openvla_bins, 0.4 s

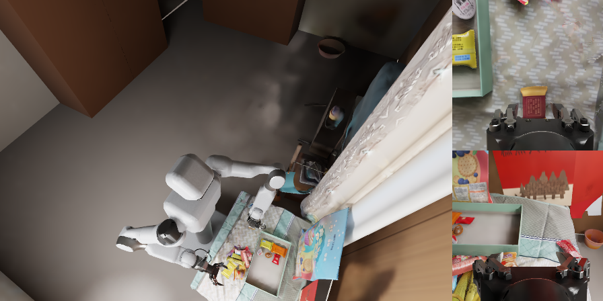R 5 786 1510, 77 55 33, -35 79 -51, 88. L 200 556 1828, -1 54 84, -92 -34 21, 54. Camera 1858, 0 -54 -84

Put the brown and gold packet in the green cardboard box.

128 128 128 128 128 128 255 128 127 128 129 128 128 132
